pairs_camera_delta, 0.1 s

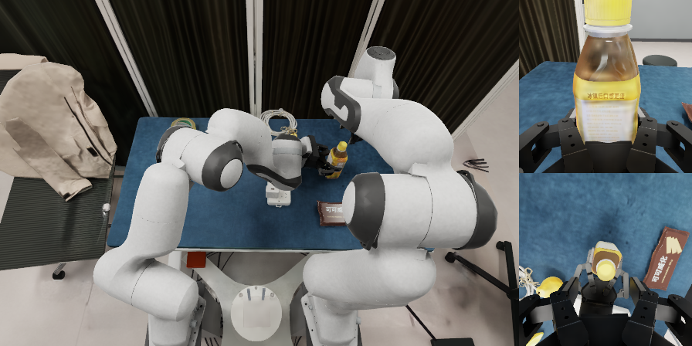R 298 -135 1062, -1 50 87, 29 83 -47, 60. L 295 -45 1211, 93 8 36, 12 86 -50, 53. Camera 1118, 1 -50 -87

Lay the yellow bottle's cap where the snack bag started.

R: position x=-1 y=+14 z=+23 rotation rx=-0.2 ry=+0.0 rz=-0.1 grip=-1 | L: grip=-40
